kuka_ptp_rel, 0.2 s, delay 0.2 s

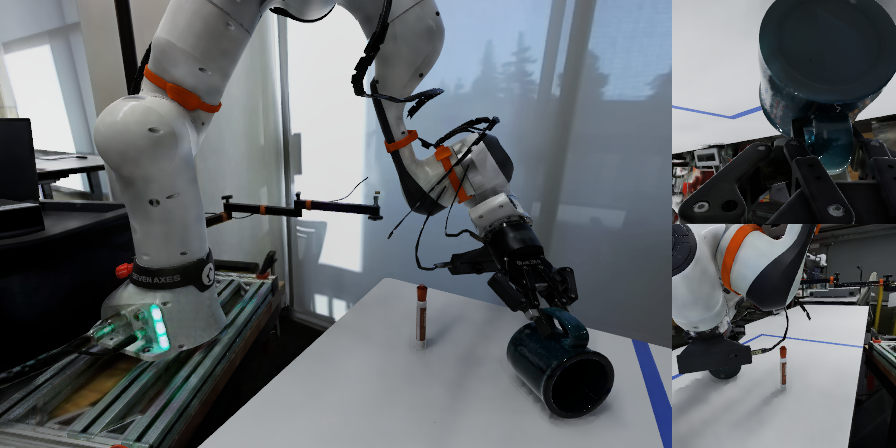R joints 23 31 -6 -117 -69 122 141, 596 -4 108, 27 -78 -57, 95 32 0, 34. Camera 357 -493 399, -16 94 -30, 99 17 0

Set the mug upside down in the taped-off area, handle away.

PTP_REL {A1 0.04, A2 0.15, A3 0.12, A4 0.13, A5 -0.03, A6 -0.32, A7 -0.04}
GRIP(0.0)
